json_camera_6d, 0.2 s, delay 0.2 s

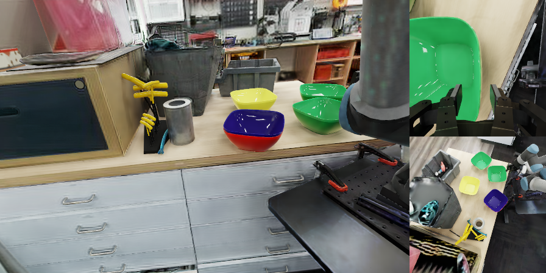R 495 -104 654, -7 65 76, 39 72 -58, 35. Camera 397, -8 -87 -48
{"arm": {"position": [0.495, -0.104, 0.654], "rotation": [0.920, -0.255, 0.297, 0.385, 0.719, -0.578], "gripper": 0.035}}

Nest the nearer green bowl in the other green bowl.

{"arm": {"position": [0.498, -0.077, 0.681], "rotation": [0.921, -0.254, 0.296, 0.385, 0.720, -0.577], "gripper": 0.032}}
